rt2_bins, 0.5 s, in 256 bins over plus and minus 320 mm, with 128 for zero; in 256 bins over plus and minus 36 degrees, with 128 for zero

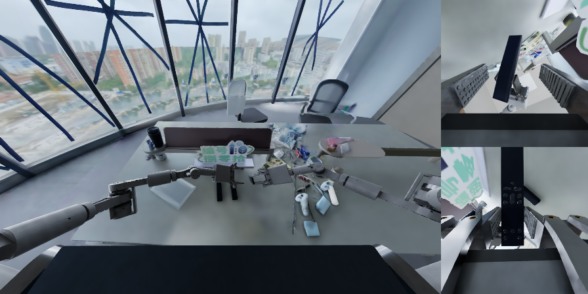R 470 -207 157, 15 80 -58, -76 -28 -59, 37. L 496 -142 154, 18 -88 -43, 89 -4 46, 78. Base. Camera 58 -2 811, 73 0 -68, 0 -100 0

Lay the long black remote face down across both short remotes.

0 130 130 132 150 146 109 255 130 126 125 129 127 129 0 128 128 128
